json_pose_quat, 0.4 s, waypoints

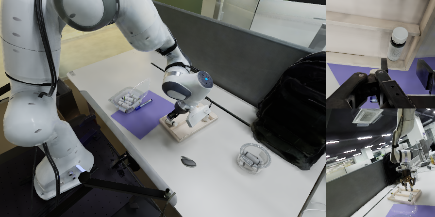R 489 -83 86, 0 42 -91, -100 -3 -1, 39. Camera 43 -510 753, 47 54 -70, 75 -66 0
{"arm": {"position": [0.489, -0.083, 0.086], "rotation": [0.152, -0.700, 0.681, 0.150], "gripper": 0.039}}

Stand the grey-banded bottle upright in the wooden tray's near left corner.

{"arm": {"position": [0.497, -0.081, 0.057], "rotation": [0.153, -0.696, 0.684, 0.154], "gripper": 0.038}}
